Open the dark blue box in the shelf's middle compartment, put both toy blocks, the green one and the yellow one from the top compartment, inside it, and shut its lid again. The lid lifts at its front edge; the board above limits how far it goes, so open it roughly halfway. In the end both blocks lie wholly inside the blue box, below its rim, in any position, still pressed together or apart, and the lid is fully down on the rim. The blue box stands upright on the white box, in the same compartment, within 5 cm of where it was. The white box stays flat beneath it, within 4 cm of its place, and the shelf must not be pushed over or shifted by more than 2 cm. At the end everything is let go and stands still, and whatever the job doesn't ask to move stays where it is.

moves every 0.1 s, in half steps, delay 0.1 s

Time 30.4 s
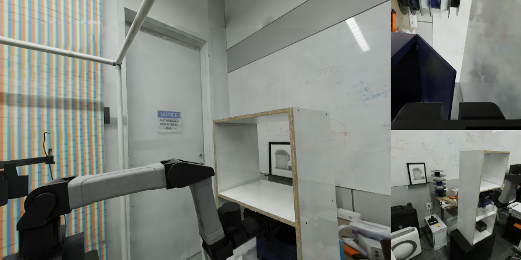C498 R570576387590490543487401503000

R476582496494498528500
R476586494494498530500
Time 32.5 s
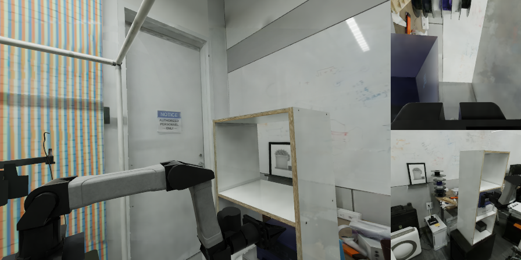C498 R569582386590497544494400504000

R498506502
R498506500
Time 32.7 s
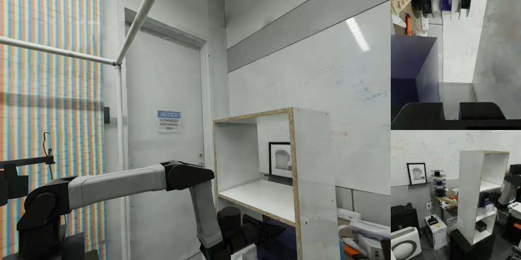C498 R569582387590497544495400504000

R498504500
R498504500
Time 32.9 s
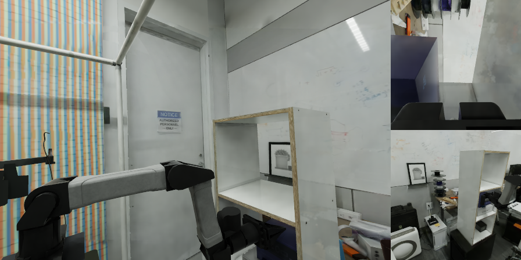C498 R569582387590497544495400503000

R498504500
R498504500
R498504500
R498504500
R498504500
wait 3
R500480500500500498500
R502458500
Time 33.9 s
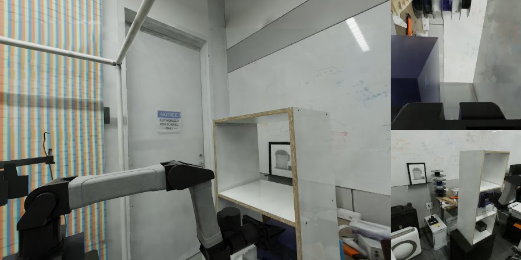C498 R569583386590498544496400504000

R481460489498500504514
R465448479498500506508
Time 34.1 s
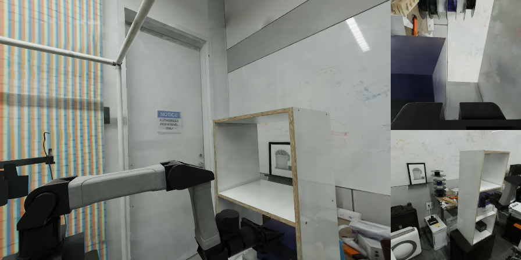C498 R566587385590503544500400506001

R458438469497500508517
R459436463499500508505
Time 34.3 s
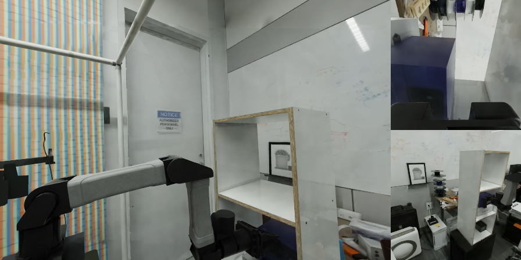C498 R560588383589510544507401508011

R478438474502500502509
R480448470504500506513
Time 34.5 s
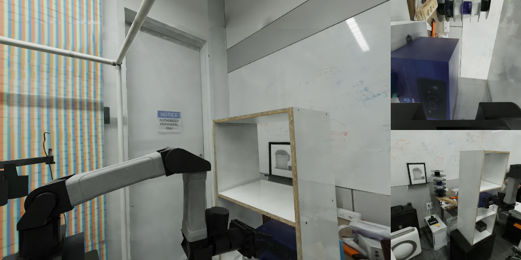C498 R555588381588516544513401511019

R477458460503502510517
R477458458503502512507
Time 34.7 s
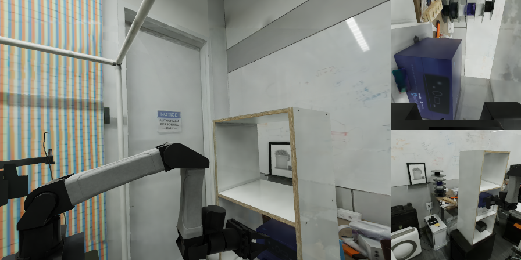C498 R551588379587521544518402512032

R485460465503502510513
R490456473506502506517
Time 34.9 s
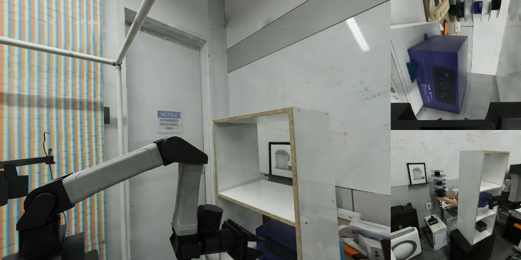C498 R546589375586528542525404513038

R496456478506502502507
R501456480506502500500
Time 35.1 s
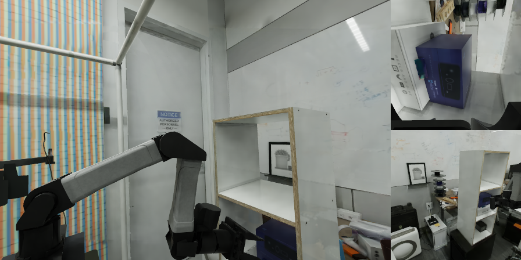C498 R543589373585532542529405513051

R505458482504502498500
R509458485504500498500
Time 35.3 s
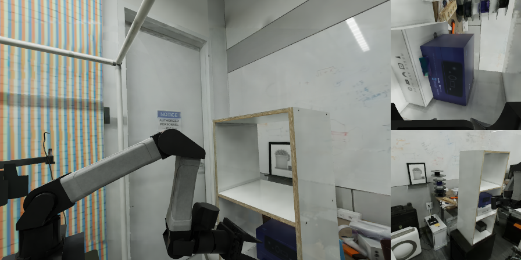C498 R541589371584534542532406513050

R511456487504500496500
R517454491506500494500
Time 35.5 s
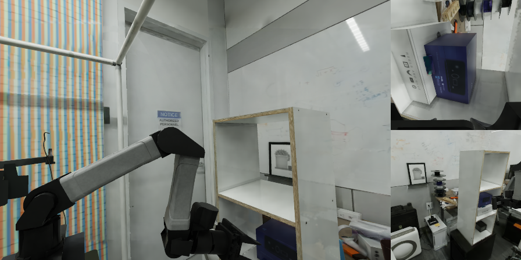C498 R540590370583536542534407513050

R520460496507502492500
R524466498505502490500
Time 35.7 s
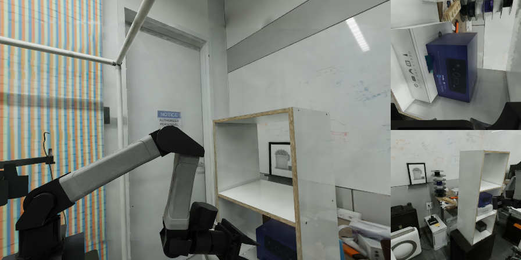C498 R539590369583537542535407513050

R524470498505502490500
R524468498505502490500
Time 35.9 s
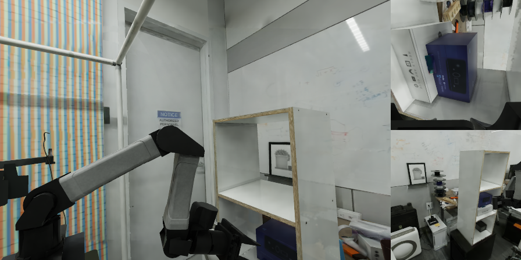C498 R539590369583537542535407513050

R524468498505502490500
R524470498505502490500
R524468498505502490500
R524470498505502490500
R524470498505502492500
R520474499505500492500
